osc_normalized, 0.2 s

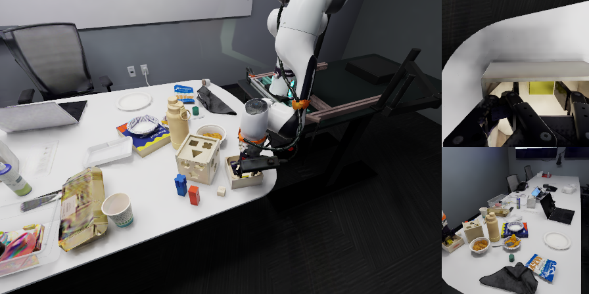R 403 399 31, 1 0 -100, 98 -18 1, 50. Camera 710 888 732, -27 -68 -68, -93 36 0

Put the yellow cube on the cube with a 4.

[0.000, 0.000, 0.000, 0.000, 0.000, 0.000, -0.15]
